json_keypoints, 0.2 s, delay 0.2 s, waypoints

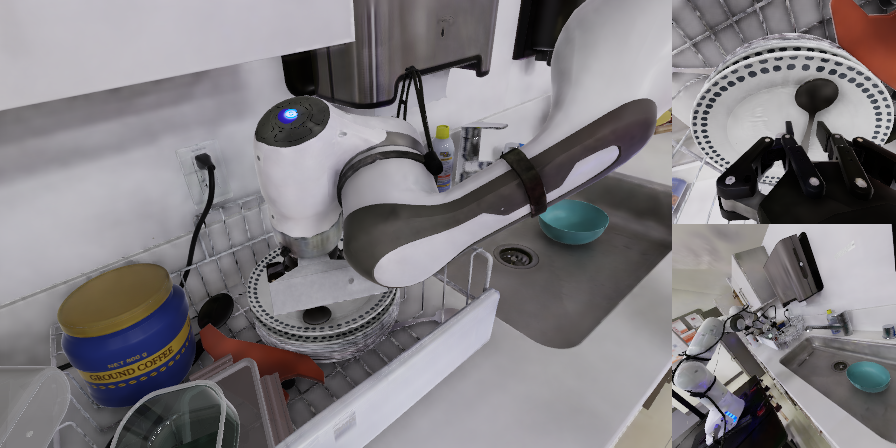R 702 398 103, 32 -16 -93, 43 90 -1, 36. Camera 294 617 519, 70 -47 -54, -60 -80 -9
{"arm": {"points": [663.2, 417.0, 214.4, 690.2, 372.5, 102.8, 714.1, 422.7, 102.4]}}

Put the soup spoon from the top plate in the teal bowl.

{"arm": {"points": [669.0, 421.0, 199.2, 695.4, 378.8, 86.5, 718.5, 429.2, 86.7]}}
